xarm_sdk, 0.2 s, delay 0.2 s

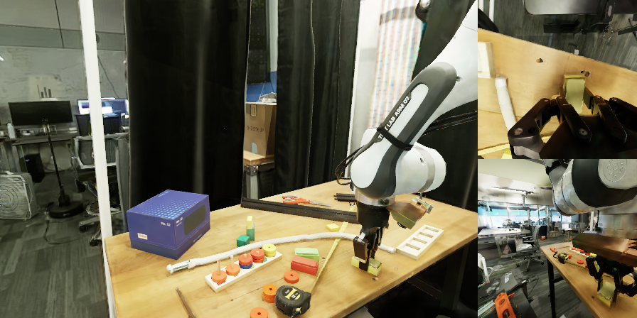R 362 -167 20, 0 2 -100, -1 100 2, 32. Camera 129 478 448, 72 -66 -24, -68 -73 -3
arm.set_servo_cartesian([362.3, -166.6, 19.7, 179.1, -0.2, -179.2])
arm.set_gripper_position(326)

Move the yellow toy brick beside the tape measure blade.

arm.set_servo_cartesian([371.7, -175.0, 16.1, 180.0, -0.1, -179.4])
arm.set_gripper_position(1)
